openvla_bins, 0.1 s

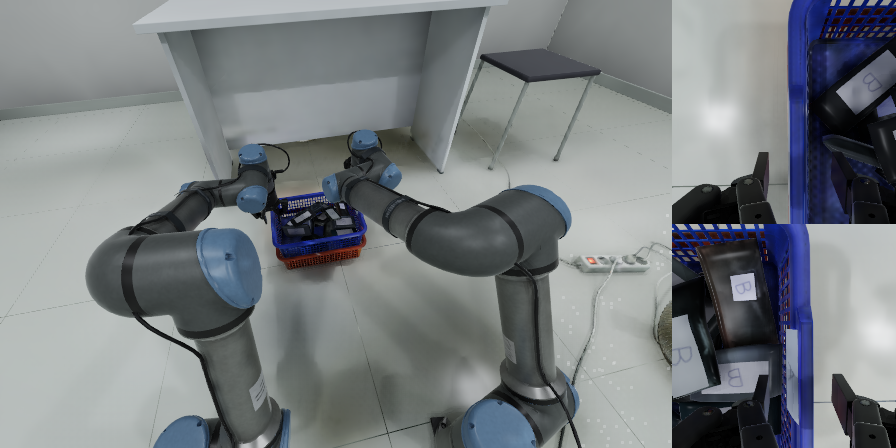R 86 -70 1074, 0 58 82, 98 -16 11, 45. L -234 -16 1038, 0 58 81, 98 -16 11, 45. Camera 894, -3 -70 -71

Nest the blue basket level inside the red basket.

134 121 111 132 128 130 157 122 121 111 132 128 130 157
